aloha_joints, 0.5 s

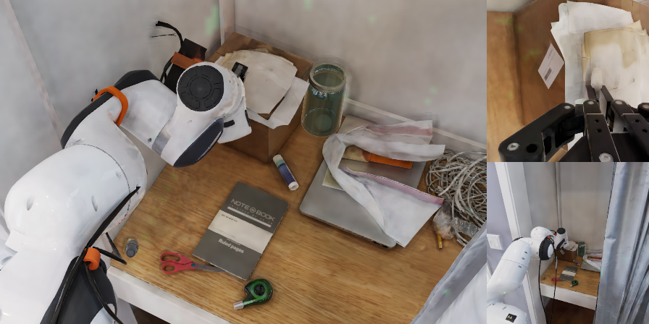R joints 21 56 1 -67 22 163 78, 849 344 200, 56 36 -74, 76 13 64, 9. Camera 295 -210 1023, 43 41 -80, 69 -73 0
[0.370, 0.973, 0.019, -1.174, 0.388, 2.849, 1.363, 0.10]

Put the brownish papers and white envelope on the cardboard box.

[0.389, 1.003, -0.011, -1.126, 0.382, 2.837, 1.397, 0.00]
